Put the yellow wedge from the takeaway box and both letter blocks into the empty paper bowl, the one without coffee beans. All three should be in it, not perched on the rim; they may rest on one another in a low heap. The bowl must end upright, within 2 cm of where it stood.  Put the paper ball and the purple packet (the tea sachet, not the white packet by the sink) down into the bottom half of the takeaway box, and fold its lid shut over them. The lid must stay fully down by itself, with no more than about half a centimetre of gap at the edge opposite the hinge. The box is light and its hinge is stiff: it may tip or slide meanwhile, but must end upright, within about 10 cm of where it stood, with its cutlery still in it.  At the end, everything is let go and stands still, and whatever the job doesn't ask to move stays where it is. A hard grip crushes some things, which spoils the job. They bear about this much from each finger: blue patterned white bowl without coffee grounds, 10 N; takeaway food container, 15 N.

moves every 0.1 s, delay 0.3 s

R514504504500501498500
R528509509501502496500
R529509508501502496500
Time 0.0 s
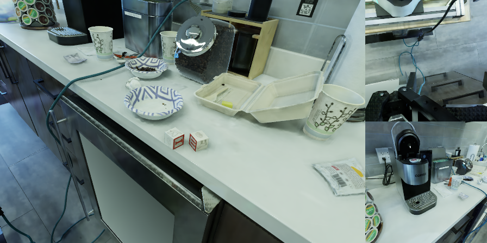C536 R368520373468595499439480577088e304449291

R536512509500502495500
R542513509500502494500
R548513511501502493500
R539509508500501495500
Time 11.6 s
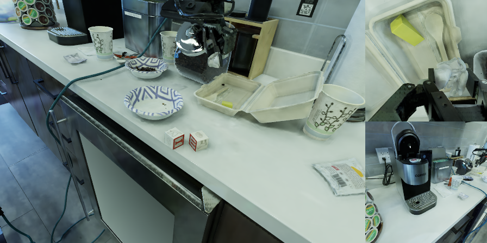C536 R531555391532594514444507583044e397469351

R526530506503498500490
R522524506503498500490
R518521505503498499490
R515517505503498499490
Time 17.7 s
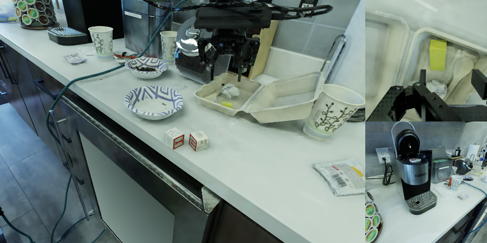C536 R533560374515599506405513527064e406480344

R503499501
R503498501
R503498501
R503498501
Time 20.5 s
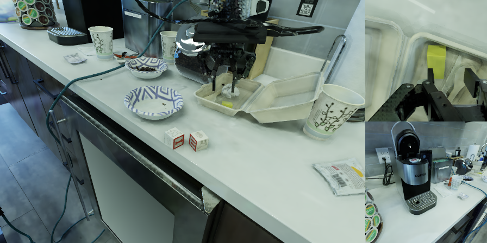C536 R533568374513599505405511528046e408483344

R511511502
R510507502
R509507503
R509507503
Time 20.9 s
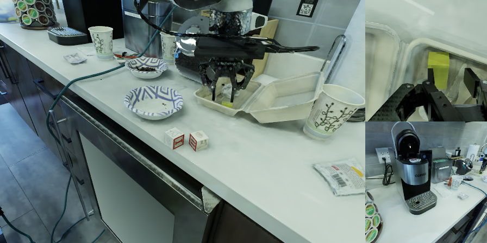C536 R534574373512599505405511529045e410488344

R508508503
R507509502
R507511502
R506510502500500498460
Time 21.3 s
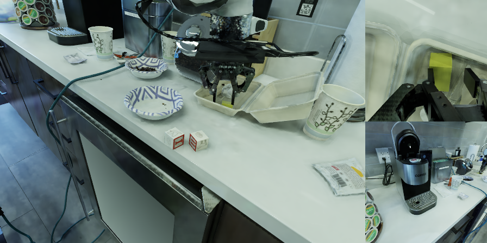C536 R534576374513599505405511529045e410490344

R505510502500500498460
R504510501500500499460
R502511501500500499466
R501512500500500500475
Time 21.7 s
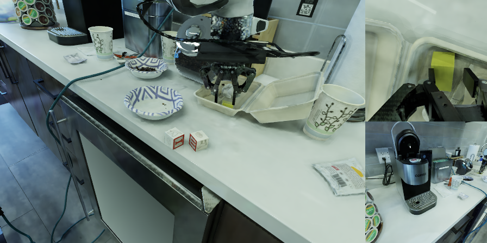C536 R536576374514599505405512528038e411491344

R500512500500500500484
R500511500500500500493
R500511499
R500511499
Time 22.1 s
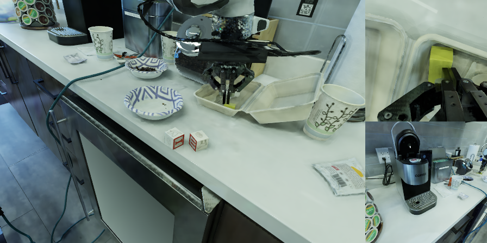C536 R536576374515599505405513528003e411491344

R500511499
R500511499
R500511499
R500511499
R500511499
R500511499
R500511499
R500511499
R500511499
R500511499
R500511499
R500511499
R500511499
R499503499
R497495498
R496486498500501500514
R494476497500501500513
R492464496500500500540
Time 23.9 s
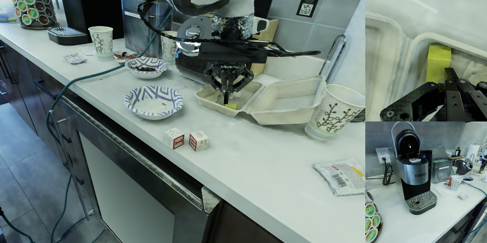C536 R536576374515599505405513528000e411491344

R490452495500500500540
R488457495500500501540
R488468495499500501540
R488480496499500501532
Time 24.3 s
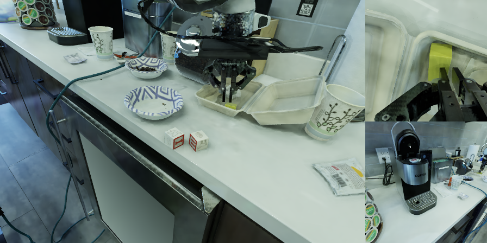C536 R537573374516599506405513529017e411490344

R488489496499500502523
R488492496499500502514
R489491497499500501505
R490491497
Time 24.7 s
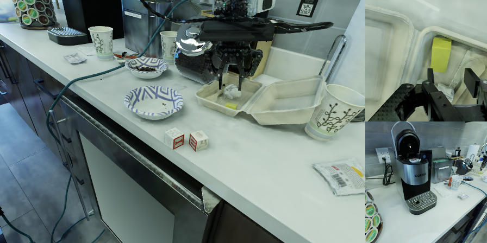C536 R537565374516599506405514529050e409486344

R491494498
R493498498
R495503499
R498505500
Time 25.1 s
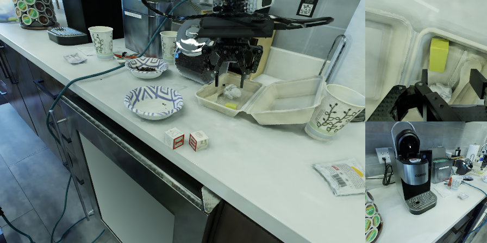C536 R536563374516599505405514529060e408484344

R501505501
R503503501
R504501501
R505500501
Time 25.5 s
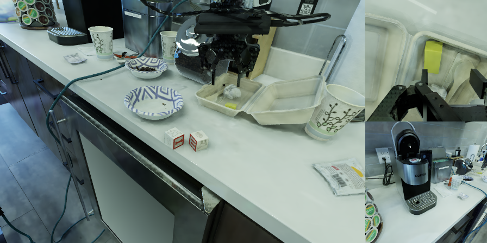C536 R533563373514599505405512529060e407482344

R505500501
R504500501
R503500501
R503501501
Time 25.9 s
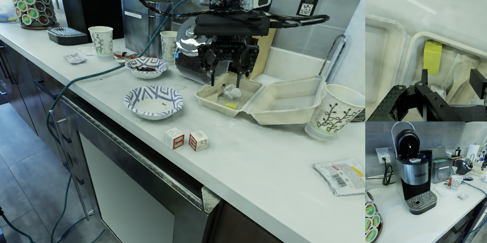C536 R533563373514599505405513529060e407482344

R502501501
R502501501
R502501501
R502501501
R502501501
R502501501
R502501501
R502500501
R502500501
hold
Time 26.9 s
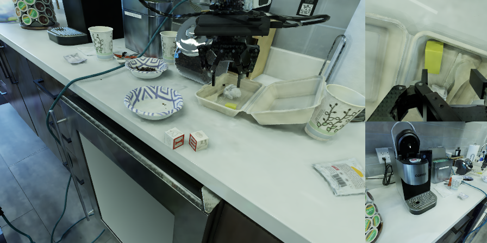C536 R533563373515599505405513529060e407482344

hold
hold
hold
hold
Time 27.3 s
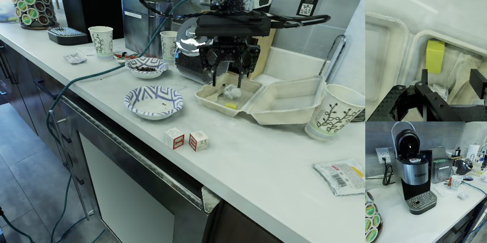C536 R534563373515599505405513529060e408482344

hold
R503507499506503502500
R506514498511505502500
R507515498512505502500
R509516497513505502492
R509514500512504501492
R508511503511503501494
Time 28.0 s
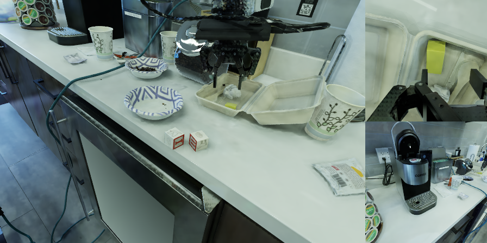C536 R535565373515599508406511532060e408484343

R507509505510502500500
R506506505509501500500
R504505505507500499500
R503506505505499499500
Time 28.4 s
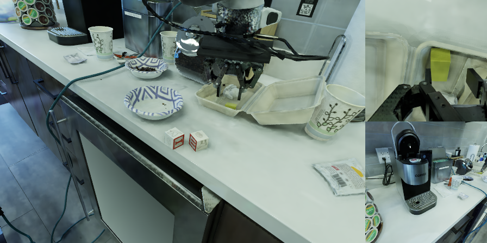C536 R536570371514598515408507538051e410487340

R502507505504498499500
R501506505504498499500
R501503505504498499500
R501501504504498499500
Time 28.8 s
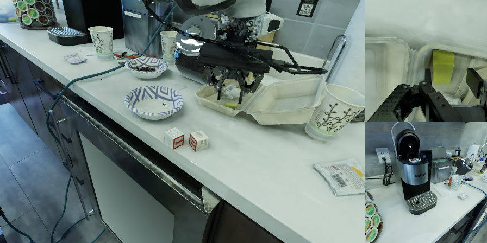C536 R537573371514597518409506540052e411489339

R501499504504498500500
R500498503504498500500
R500498503504498500500
R500499502503498500500
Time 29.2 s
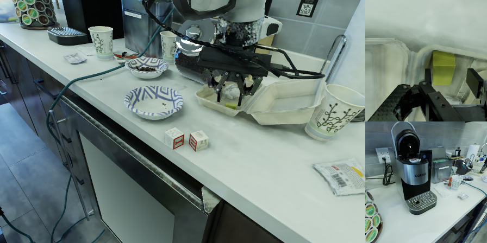C536 R538574371514597519409506540052e412490339

hold
hold
hold
hold
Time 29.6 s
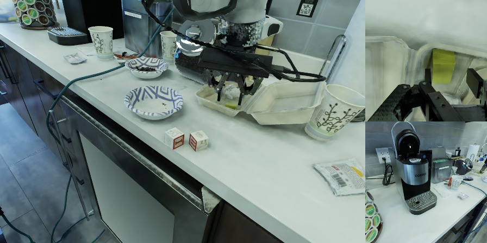C536 R538574372514597522408505539052e412490338

hold
hold
hold
R501504500
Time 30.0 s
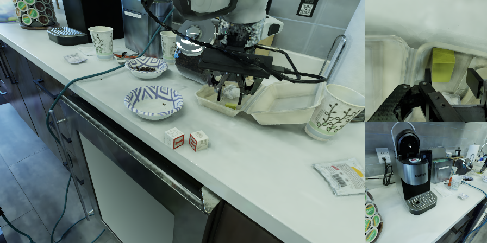C536 R538574372514596522408504538052e412490338

R501507501
R501510502
R502508502
R503507503
R503507503
R503507503
R503507503
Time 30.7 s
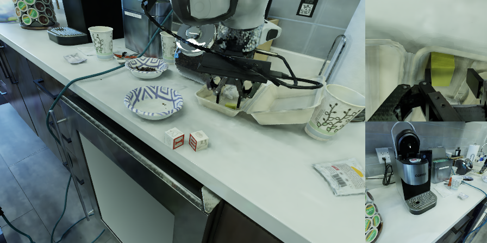C536 R537576372513597522408504538052e412491338

R503505503
R503502502
R503501502499500499460
R503500502499500499460
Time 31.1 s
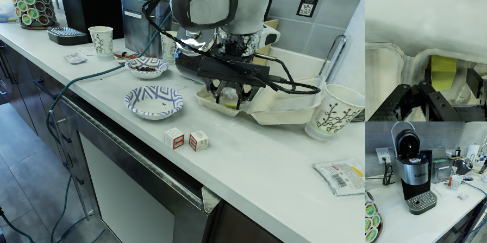C536 R538578373513597523408503538052e412492338

R502500502499500499460
R502500501499500499460
R501500500499500499469
R501500499499500499471
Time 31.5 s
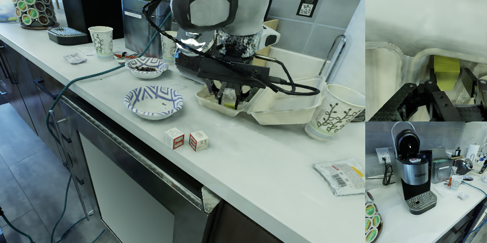C536 R538579373513596523408504538036e413493339

R500500498499500500471
R500500497499500500471
R499500497
R499500498
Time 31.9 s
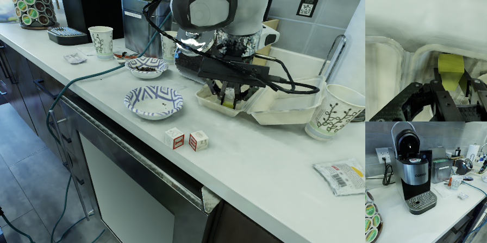C536 R538579374514596523408505538029e413493339

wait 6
R494481497500502500490
R490462495500504501490
R470449493500507501490
R450442493501510503490
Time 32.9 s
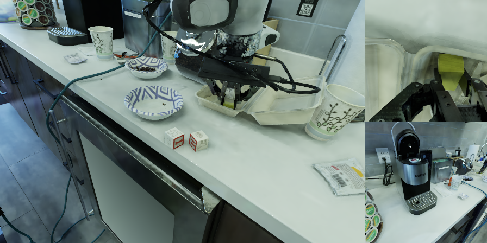C536 R539579373514596522408505538029e412492339

R436452493501511504490
R428465494501511504490
R425477494502510504490
R436488496502508504490
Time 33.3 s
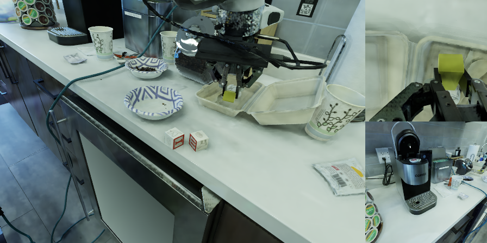C536 R536567372517596521410507543029e408482338

R437494496502508503490
R438497497502509502490
R435498498502510502490
R444497499502508502490
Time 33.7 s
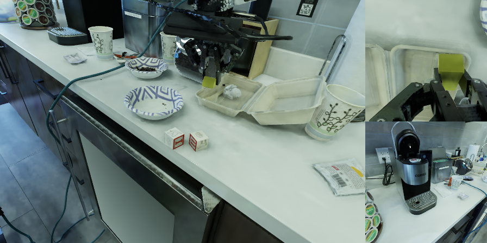C536 R522559371516597520413504549029e397464338

R444500500502508502490
R444503500502508501490
R441508500502509501490
R449507501502507501490
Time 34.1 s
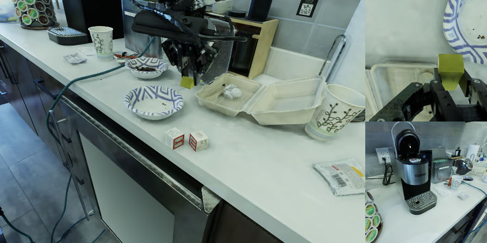C536 R509560370516597519416503555029e388455337

R453513501502507501490
R458517501502508501490
R462520501502508501490
R468516502502507501490
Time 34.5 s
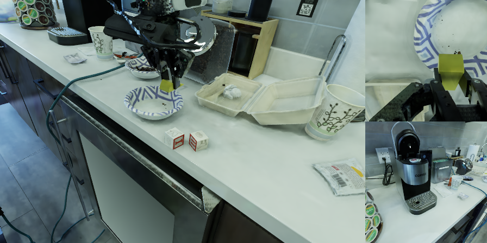C536 R496563370516597519420502560029e381449337

R476514503502506500490
R483512504502505500490
R486510504502504500490
R489508505502504500490
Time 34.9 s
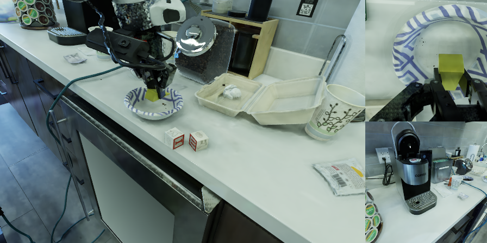C536 R488571369517597518423501564029e379447337

R492508506502503500490
R494508506502503500490
R495509507
R496510507
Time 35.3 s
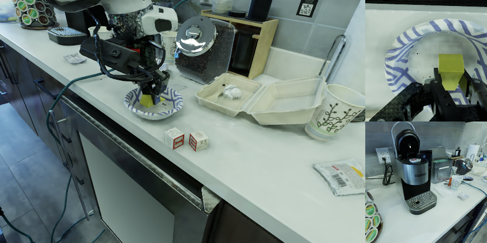C536 R485574368517597518425501566029e378447337

R496510508
R496508508
R497506509
R497504509502501500514
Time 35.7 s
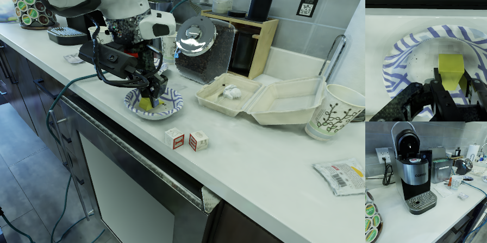C536 R485576368517597518426501567029e379448337

R497502509502501500508
R497502508502501500508
R497501508
R497501508
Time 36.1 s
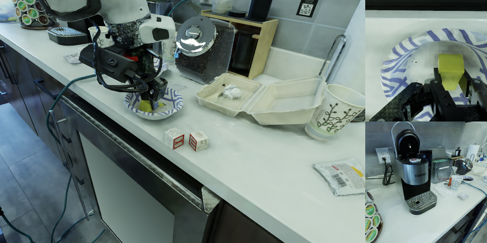C536 R485578368517597518426501567032e380448337

R497502507
R497502504
R498501501
hold
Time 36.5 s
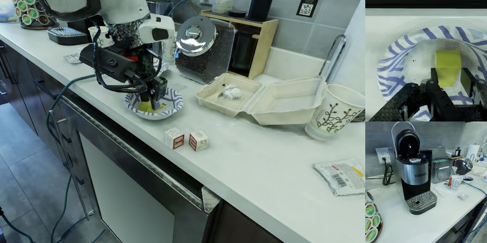C536 R485578369518597519426500567037e380448338

hold
hold
hold
hold
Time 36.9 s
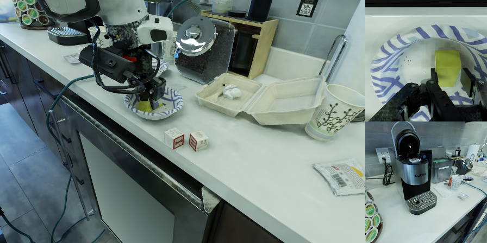C536 R484578370518597519426500568037e380448338

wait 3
R500486497499500501500
R499473494498501502500
R505462480495503505508
R510454466493505507508
R516459456492506508517
